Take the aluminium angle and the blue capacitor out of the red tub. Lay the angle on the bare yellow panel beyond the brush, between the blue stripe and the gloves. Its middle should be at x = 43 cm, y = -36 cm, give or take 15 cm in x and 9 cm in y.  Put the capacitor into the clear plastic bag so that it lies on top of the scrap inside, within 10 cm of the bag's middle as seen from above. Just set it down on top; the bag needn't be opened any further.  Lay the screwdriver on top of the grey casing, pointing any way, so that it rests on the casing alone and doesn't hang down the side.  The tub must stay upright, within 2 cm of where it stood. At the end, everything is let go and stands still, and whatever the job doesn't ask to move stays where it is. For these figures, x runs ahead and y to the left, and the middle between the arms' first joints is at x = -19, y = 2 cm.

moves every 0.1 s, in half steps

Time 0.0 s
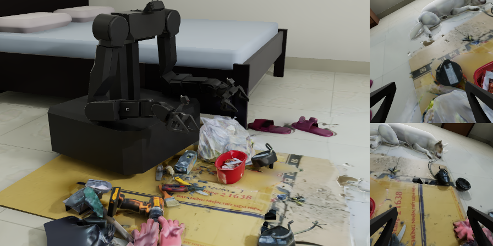C520 R509657637577536447456471415099e399652686 L570660734576540449437532430100e484651818

R506506508501496504464
R514510517502490506464
R525516527502482511477 L502500503
R530524535503478515500
R544526541502472518500
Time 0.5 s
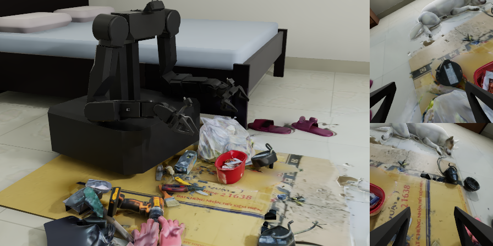C520 R512662643579545457469469410062e400651683 L570660734576540449437532430100e484651818

R550528546503468519500
R549532549503466522500
R546534548503468522500
R546534548503468522500
R548534547505466523500
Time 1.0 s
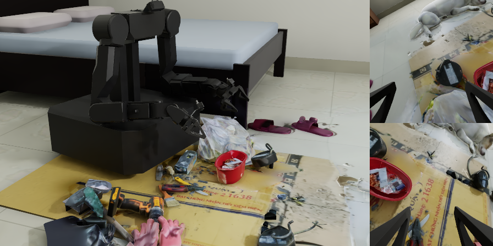C520 R522671656577561483502470405062e408649674 L570660734576540449437532430100e484651818

R548534547503468522500
R548536543502470521500
R534526533503480515500
R535528535503482515500
R541534547504476517500
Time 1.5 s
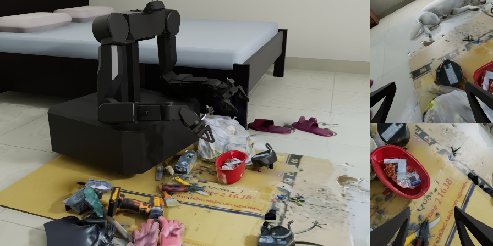C520 R530679664568574499527474407062e420647667 L570660734576540449437532430100e484651818

R546528551504478514500
R545530547505476516500
R540538550506470520500
R542544542504468524500
R540540538505468523500
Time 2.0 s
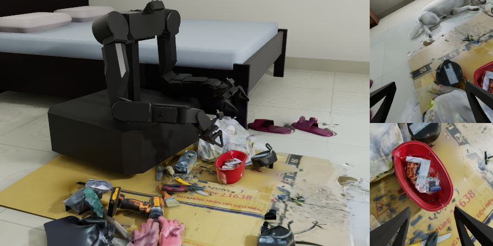C520 R538688675553583517553484417062e436643663 L570660734576540449437532430100e484651818

R532544530504470524500
R525546524504472524500
R518532517504482517500
R517526511501488512500
R512526514501488509500
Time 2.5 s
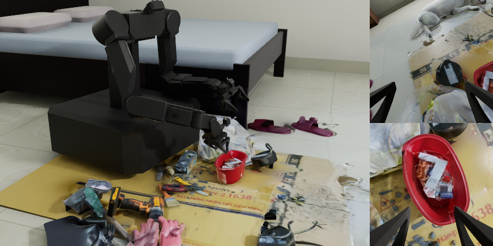C520 R541697679537589528568495427062e450637660 L570660734576540450437532430100e484651818

R514526514499488510500
R515514512499492506500
R514510507
R513510508
R512512511
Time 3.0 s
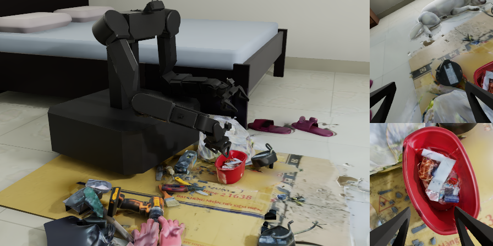C520 R542702680533590530571498429062e456634660 L570660734576540450437532430100e484651818

R517506511
R517506511
R514502507
R512498507
R512494504
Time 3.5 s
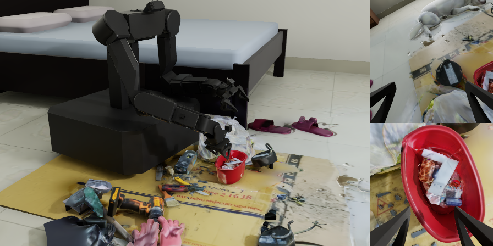C520 R543704681532590530571498429062e458634661 L570660734576540450437532430100e484651818

R512492504
R512492504
R513492506
R511494505
R504498502
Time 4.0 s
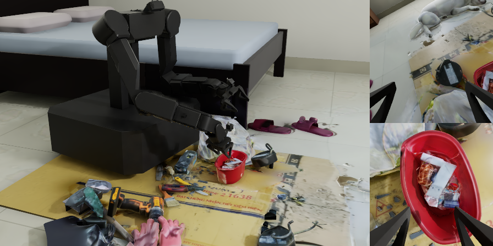C520 R545703682533590530571497430062e459633661 L570660734576540450437532430100e484651818

hold
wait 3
R508514502
R517526503498498497500
R520536508
R518536512497500499500
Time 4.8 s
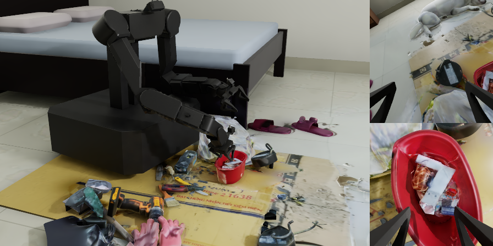C520 R548708683535589529572494431062e464631663 L570660734576540450437532430100e484651818

R507526507
R502522506
R504520502
R505518504
R507514507
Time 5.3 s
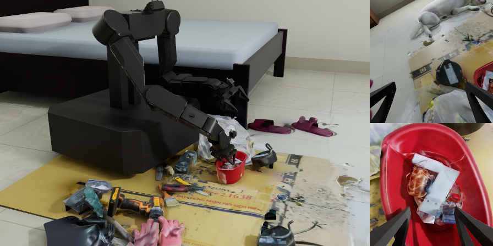C520 R550713684535589528572494431062e470628666 L570660734576540450437532430100e484651818

R504512507
R501512504
R499514506
R499516506
R497516507
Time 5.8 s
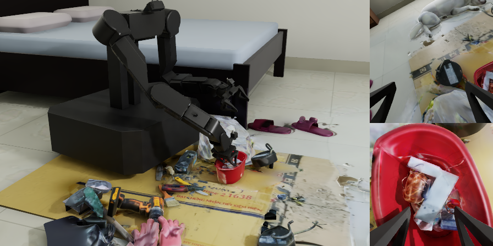C520 R552715685536589528572493431062e475626668 L570660734576540450437532430100e484651818

R494516506
R494516506
R493518507
R490516507
R489514505
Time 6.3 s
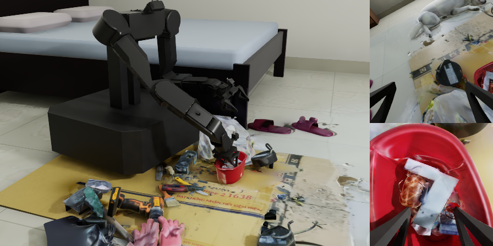C520 R553716685536589528572493431062e479623670 L570660734576540450437532430100e484651818

R491510504
R488512503
R491508504
R491508504
R491508504
R491508504
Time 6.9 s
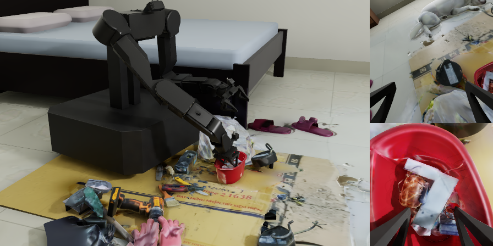C520 R553716685536589528572493431062e479623671 L570660734576540450437532430100e484651818

R493506504
R492506506
R493506504
R494506506e502498503
R494506502
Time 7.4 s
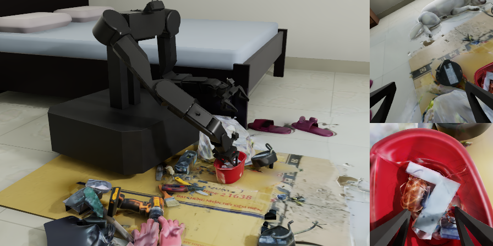C520 R553716687536589529572494430062e479623671 L570660734576540450437532430100e484651818

R493506493
R494504492
R494504492
R493504493497500502492
R491504494499500503492
R493502497500500500495
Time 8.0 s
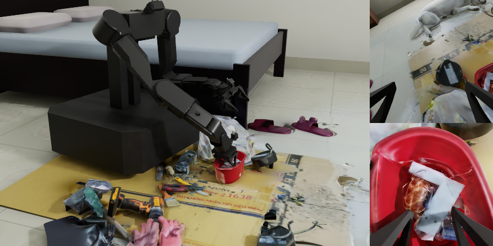C520 R552717687535589529572494431054e479624671 L570660734576540450437532430100e484651818

R494500494
R494500494
R497500492
R497500492
R497502492
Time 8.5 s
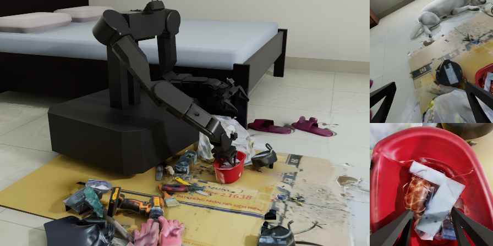C520 R552717688535590528573493432054e477625670 L570660734576540450437532430100e484651818

R497500492
R497502492
R498502494
R498502494
R498502494
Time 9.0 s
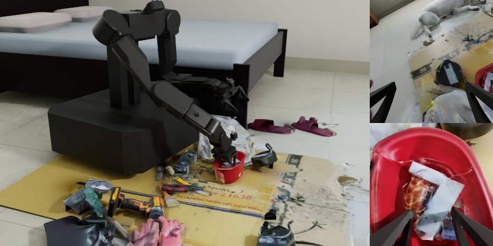C520 R552717687535589528573493432054e477625670 L570660734576540450437532430100e484651818

R498500494
R498500494501502502494
R498500494500502500494
R498502494498502501488
R501500497500500500488
R503498501500500500488
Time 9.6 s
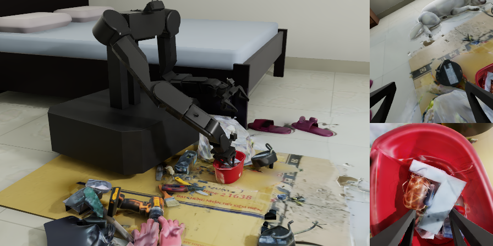C520 R551717687535589529572494431046e477625670 L570660734576540450437532430100e484651818

R502498499500500500494
R503498498500500500494
R504498499500500500494
R503498498498500501504
R504498499
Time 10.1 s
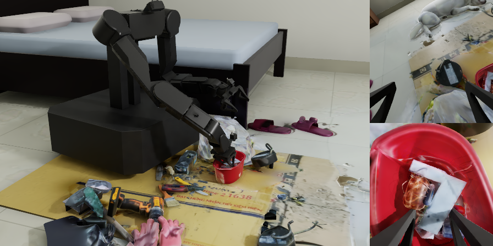C520 R551717687535589529572494431046e476625669 L570660734576540450437532430100e484651818

R504498499
R504486499
R504474502
R507464503
R515454509503498493500
R526442514503498491500
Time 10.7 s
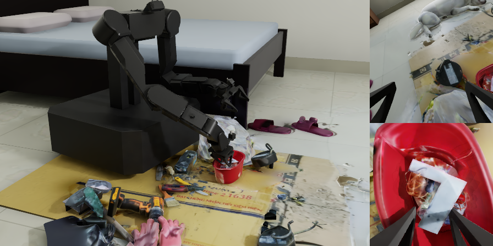C520 R547715685530592526572496430046e470628666 L570660734576540450437532430100e484651818

R530434516504498488500
R529428515502498489500
R525422512503498491500
R526426514503496491500
R527436511502496489500
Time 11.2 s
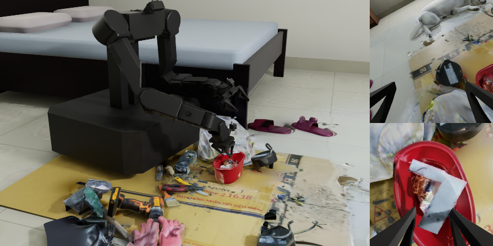C520 R548703685531591527572496430046e464631663 L570660734576540450437532430100e484651818

R524456511502498492500
R518472509502498492500
R517480511503498493500
R514482507
R514482507
R516482506
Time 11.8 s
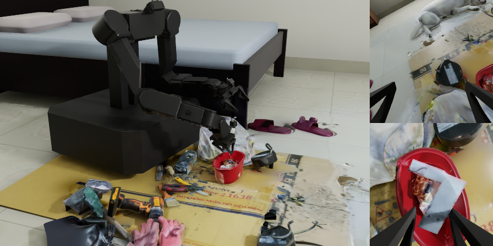C520 R549701686533590527572495431046e463631662 L570660734576540450437532430100e484651818

R513484506
R512486504
R511488505
R507494503
R505496504
R504496502
R503496501
R504496499
R504498499
hold
R495498489498506501500
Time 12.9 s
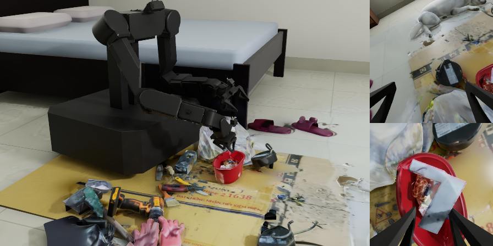C520 R550699686534590528572494431046e462631662 L570660734576540450437532430100e484651818

R488498479500512500500
R475500466503520498500
R451514448501528502500
R435524435502532503500
R439518437504532502500
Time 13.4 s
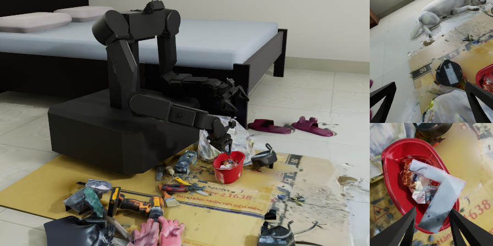C520 R545698675540589521556494417046e452636660 L570660734576540450437532430100e484651818

R459510453501524502500
R462508453502524499500
R456510448502530499500
R450516449501526502500
R447522446502526503500
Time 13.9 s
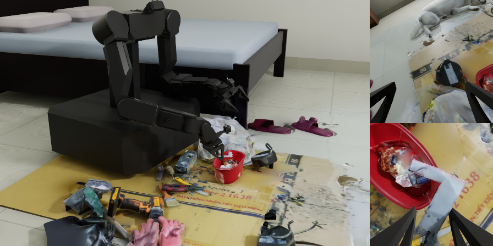C520 R538698662545589512535495406046e440640660 L570660734576540450437532430100e484651818

R454516444501530502500
R458514451501524502500
R451518448502524503500
R450520442502530503500
R454520449501526502500
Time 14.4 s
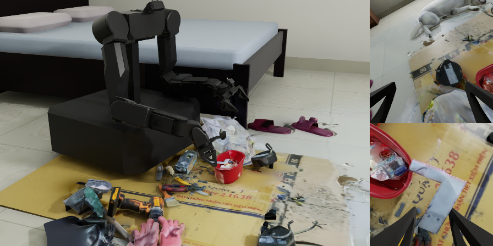C520 R531699648547588501511496401046e433642660 L570660734576540450437532430100e484651818

R451522448502526503500
R451522444502530503500
R453520447501526502500
R449524445501522502500
R447526442502524503500
